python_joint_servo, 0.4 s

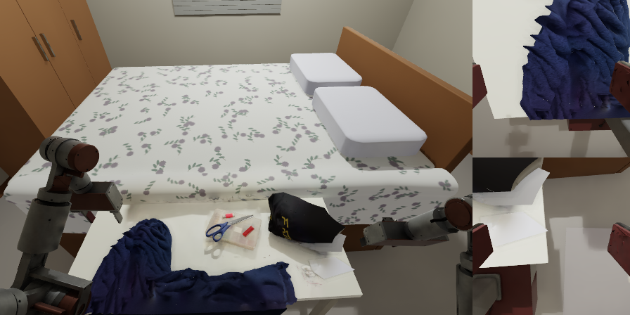R joints 113 -69 -82 -117 24 124 4, 391 -427 198, 30 0 -95, -2 -100 -1, 84. L joints -115 -86 105 -109 -12 131 -19, 471 429 208, 1 1 -100, -1 -100 -1, 84. Torso joints 112. Base. Head 0 43. Camera 61 0 846, 74 0 -67, 0 -100 -1
right.servo_j([1.974, -1.209, -1.430, -2.038, 0.411, 2.156, 0.073])
right.gripper.move(0.084)
left.servo_j([-2.010, -1.505, 1.827, -1.898, -0.211, 2.294, -0.336])
left.gripper.move(0.084)
torso.move(0.112)
base.move(0.000, 0.000, 0.000)
head.move(0.000, 0.749)

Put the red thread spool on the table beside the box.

base.move(0.019, -0.001, 0.000)
